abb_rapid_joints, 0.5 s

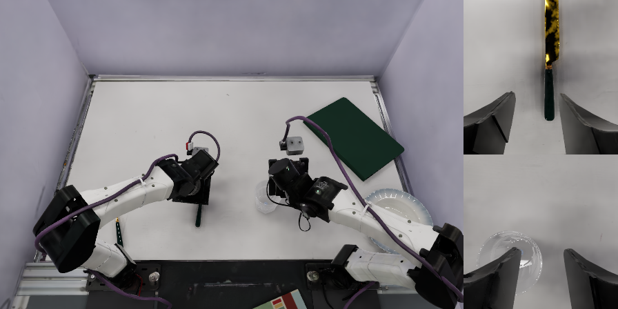R joints 48 65 44 -30 32 33, 240 -146 130, 75 5 -66, 6 -100 0, 46. L joints -46 85 53 -40 -15 -37, 217 116 62, 40 -3 -92, -10 -99 -1, 46. Camera -166 6 953, 51 0 -86, 0 -100 0
T_ROB_R: MoveAbsJ [47.8,65.1,44.4,-30.4,31.8,33.2], vmax, fine, tool0;
T_ROB_R: g_MoveTo 45.8;
T_ROB_L: MoveAbsJ [-45.8,84.9,53.1,-40.0,-15.2,-37.4], vmax, fine, tool0;
T_ROB_L: g_MoveTo 45.9;

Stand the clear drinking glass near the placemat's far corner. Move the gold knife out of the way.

T_ROB_R: MoveAbsJ [51.0,66.0,44.8,-32.2,35.3,36.3], vmax, fine, tool0;
T_ROB_R: g_MoveTo 45.5;
T_ROB_L: MoveAbsJ [-47.7,86.9,56.0,-43.2,-14.1,-39.5], vmax, fine, tool0;
T_ROB_L: g_MoveTo 45.3;
